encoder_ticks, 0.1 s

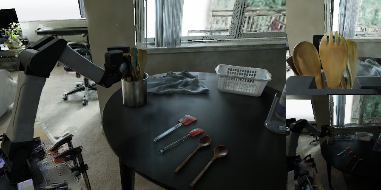R joints 8 116 74 42 -32 -3, 559 166 192, 77 64 -1, 64 -77 5, 19. Camera 25 -575 518, 58 68 -46, 76 -65 -2
2138,3373,2885,2525,1687,2009,19

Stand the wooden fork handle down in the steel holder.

2139,3383,2877,2544,1683,2009,6
